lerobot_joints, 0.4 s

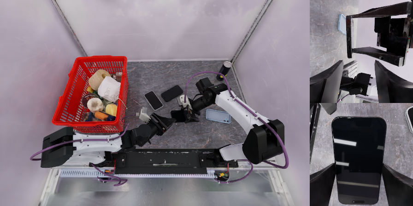R joints 19 82 63 -62 -48 -78, 212 -118 144, -15 73 -67, 98 20 0, 72. L joints -73 70 26 30 -30 -88, 161 -42 178, 71 -66 -22, 6 -26 96, 48. Camera -109 17 851, 49 3 -87, 1 -100 -3
{"right_j1.pos": 19.0, "right_j2.pos": 82.5, "right_j3.pos": 63.0, "right_j4.pos": -61.8, "right_j5.pos": -47.6, "right_j6.pos": -77.8, "right_grip.pos": 86, "left_j1.pos": -73.2, "left_j2.pos": 70.3, "left_j3.pos": 25.5, "left_j4.pos": 30.5, "left_j5.pos": -29.5, "left_j6.pos": -87.7, "left_grip.pos": 57}

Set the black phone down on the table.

{"right_j1.pos": 25.9, "right_j2.pos": 82.9, "right_j3.pos": 54.7, "right_j4.pos": -41.4, "right_j5.pos": -34.0, "right_j6.pos": -53.4, "right_grip.pos": 37, "left_j1.pos": -75.1, "left_j2.pos": 67.5, "left_j3.pos": 21.7, "left_j4.pos": 30.3, "left_j5.pos": -30.0, "left_j6.pos": -86.9, "left_grip.pos": 57}
